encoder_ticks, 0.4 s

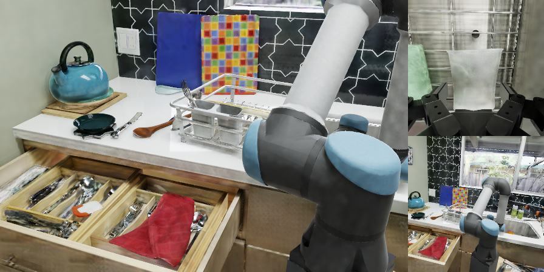R joints -260 -42 130 -174 -88 72, 214 -380 54, 2 7 -100, -47 88 5, 76. Camera -221 538 749, 68 -60 -43, -66 -75 0
-907,1571,3527,66,1047,2869,76

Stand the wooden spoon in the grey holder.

-904,1524,3536,102,1046,2871,76
